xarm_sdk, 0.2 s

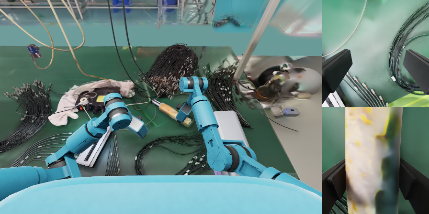R 558 -121 38, 11 17 -98, 81 -58 -1, 52. L 429 115 108, 17 -12 -98, -57 -82 0, 72. Base. Head 0 52. Camera 63 2 762, 62 0 -79, -1 -100 0
right.set_servo_cartesian([557.6, -120.9, 37.7, -179.6, -11.7, 54.4])
right.set_gripper_position(612)
left.set_servo_cartesian([428.8, 114.6, 107.5, -179.9, -12.2, -34.8])
left.set_gripper_position(846)
base.move(0.0, 0.0, 0.0)
head.move(0.0, 51.9)

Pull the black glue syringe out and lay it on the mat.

right.set_servo_cartesian([561.7, -122.6, 59.3, -179.5, -11.6, 56.2])
right.set_gripper_position(473)
left.set_servo_cartesian([429.1, 114.7, 107.7, -179.8, -12.2, -34.9])
left.set_gripper_position(838)
base.move(-0.1, 0.0, 0.0)
head.move(0.0, 51.8)
